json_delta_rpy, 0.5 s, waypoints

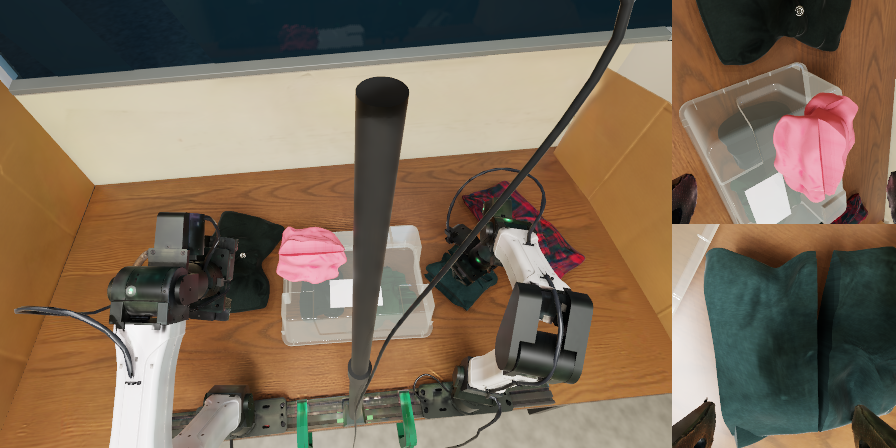R 282 -317 101, 20 4 -98, 47 -88 7, 65. L 208 218 323, 50 -10 -86, 84 -18 51, 92. Camera -110 26 925, 56 -3 -82, -8 -100 -3

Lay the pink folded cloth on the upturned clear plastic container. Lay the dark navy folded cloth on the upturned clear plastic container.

{"right": {"position": {"x": -6.7, "y": 10.5, "z": -54.9}, "rotation": {"roll": 1.3, "pitch": 1.8, "yaw": 3.5}, "grip": 0.69}, "left": {"position": {"x": 0.0, "y": 0.0, "z": -0.1}, "grip": 1.00}}
